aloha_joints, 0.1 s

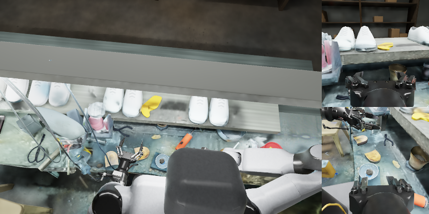R joints -136 -31 59 134 58 -6 2, 246 -21 130, 12 70 -71, 99 -17 0, 50. L joints 127 -69 -31 -135 -13 -8 -6, 302 204 174, 96 -15 -25, -15 -99 1, 88. Camera -17 56 1360, 39 2 -92, 10 -99 2
[2.214, -1.198, -0.540, -2.365, -0.225, -0.140, -0.102, 1.00, -2.382, -0.537, 1.031, 2.337, 1.009, -0.112, 0.037, 0.57]

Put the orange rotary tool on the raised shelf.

[2.214, -1.198, -0.540, -2.365, -0.225, -0.140, -0.102, 1.00, -2.334, -0.501, 1.008, 2.344, 1.001, -0.118, 0.002, 0.59]
